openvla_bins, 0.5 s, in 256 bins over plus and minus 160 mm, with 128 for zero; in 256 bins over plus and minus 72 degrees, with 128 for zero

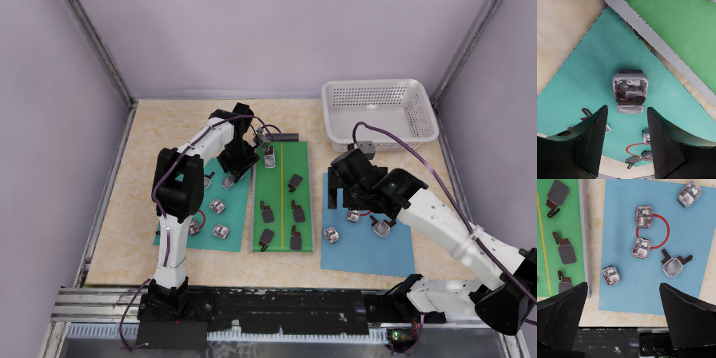R 214 50 857, 4 -10 99, 100 -1 -4, 87. L -116 -16 1080, 7 45 89, 65 66 -39, 45. Camera 954, -3 -51 -86

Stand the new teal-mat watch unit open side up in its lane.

128 128 128 128 128 128 255 123 134 132 126 127 126 134
